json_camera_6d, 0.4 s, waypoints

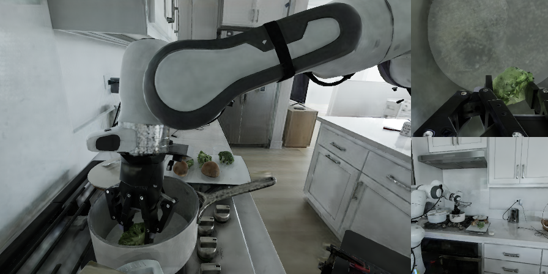R -123 190 367, -9 99 11, 95 12 -28, 37. Camera 408, 5 -93 -35
{"arm": {"position": [-0.123, 0.190, 0.367], "rotation": [0.288, -0.084, 0.954, 0.954, 0.118, -0.277], "gripper": 0.037}}

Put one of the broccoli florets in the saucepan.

{"arm": {"position": [-0.127, 0.208, 0.368], "rotation": [0.263, -0.076, 0.962, 0.957, 0.143, -0.250], "gripper": 0.016}}
